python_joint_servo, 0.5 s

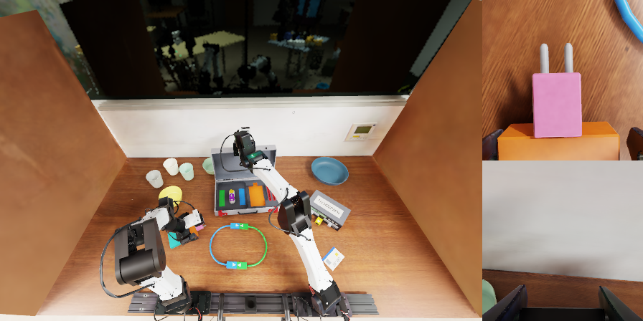R joints 29 140 139 -26 23 10, 621 29 249, 90 8 -43, 9 -100 0, 44. L joints 18 94 46 -39 26 84, 267 261 25, 17 -41 -89, -91 -41 1, 77. Camera -75 20 878, 68 2 -74, 1 -100 -2
right.servo_j([0.514, 2.447, 2.431, -0.453, 0.394, 0.179])
right.gripper.move(0.044)
left.servo_j([0.317, 1.640, 0.803, -0.680, 0.454, 1.462])
left.gripper.move(0.077)

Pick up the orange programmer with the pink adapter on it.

right.gripper.move(0.039)
left.servo_j([0.316, 1.634, 0.820, -0.684, 0.451, 1.458])
left.gripper.move(0.076)
